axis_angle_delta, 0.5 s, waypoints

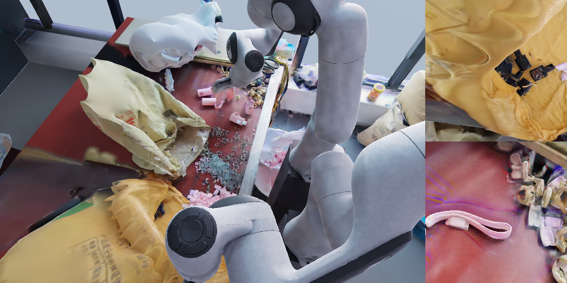R 344 -408 82, 28 -39 -88, -81 -59 0, 17. L 298 361 312, 0 -1 -100, 2 -100 1, 78. Camera 248 471 1002, 11 -53 -84, -98 -20 0

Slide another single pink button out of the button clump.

right position: -0.2 7.4 0.7; rotation: 0.25 -0.40 -0.88 33.3; gripper: 1.7
left rotation: 0.76 0.09 -0.65 0.1
